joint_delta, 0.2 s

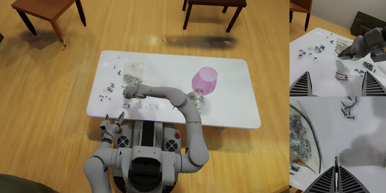R joints 29 4 -124 -76 -92 31 4, 588 217 36, 42 41 -81, -91 15 -39, 6. L joints 142 -17 -8 -167 -17 31 -12, 350 244 133, 92 -4 -39, 10 -94 33, 119. Camera -126 8 1333, 47 3 -88, 7 -100 1

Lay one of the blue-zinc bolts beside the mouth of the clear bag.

R497501497501497498498494 L500500500500500500500499
